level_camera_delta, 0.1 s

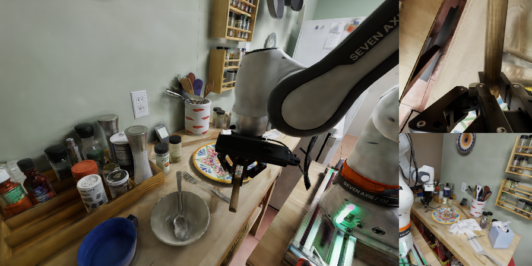R 127 335 354, 0 100 -1, -95 1 32, 20. Camera 408, 2 46 89, 100 -4 0

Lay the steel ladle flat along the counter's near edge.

R503497500500499501480
